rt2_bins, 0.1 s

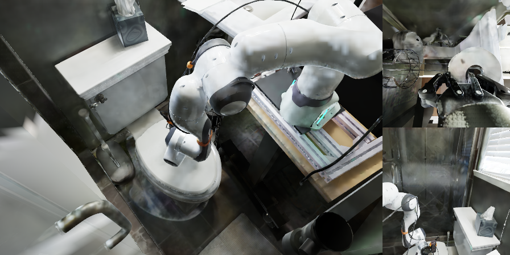R 202 -342 211, -79 -61 0, 0 0 100, 42. Camera 601 274 1161, -26 -46 -85, -87 48 0

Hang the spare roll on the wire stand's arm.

0 128 128 128 128 128 128 241
